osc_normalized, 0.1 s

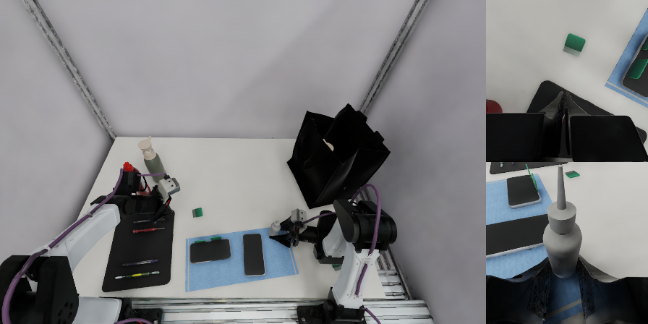R 268 -154 23, 23 97 -8, 97 -23 -2, 34. L 324 219 90, 40 -58 -71, -82 -57 0, 0. Camera -49 -19 842, 62 -3 -79, -2 -100 2

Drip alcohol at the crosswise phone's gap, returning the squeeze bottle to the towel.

[0.000, 0.000, 0.000, 0.000, 0.000, 0.000, 1.00, 0.000, 0.000, 0.000, 0.000, 0.000, 0.000, 1.00]
